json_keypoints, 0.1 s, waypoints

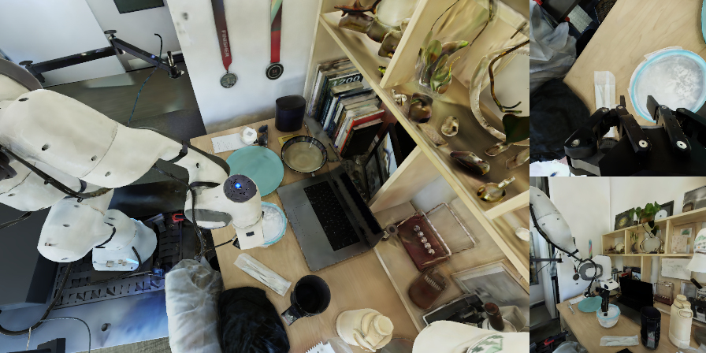R 417 -75 133, 1 -1 -100, 67 74 0, 40. Camera 415 -328 954, 9 50 -86, 98 -18 0
{"arm": {"points": [414.8, -74.1, 253.3, 396.4, -97.1, 133.2, 436.7, -52.8, 133.5]}}

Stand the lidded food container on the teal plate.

{"arm": {"points": [416.0, -73.0, 250.6, 396.4, -96.7, 130.7, 437.2, -52.1, 130.4]}}
